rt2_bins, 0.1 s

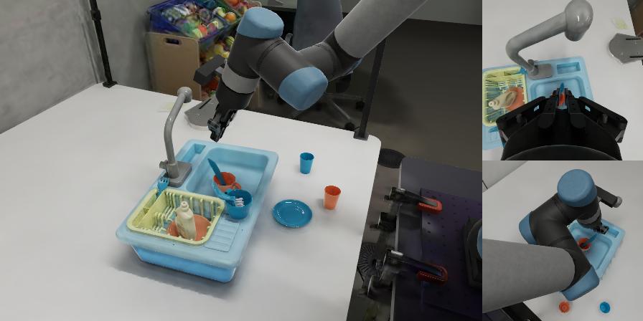R 609 -93 208, 38 -8 -92, -7 -100 6, 12. Camera 282 541 642, 31 -75 -59, -92 -39 0

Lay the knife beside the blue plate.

0 127 129 125 128 123 123 124
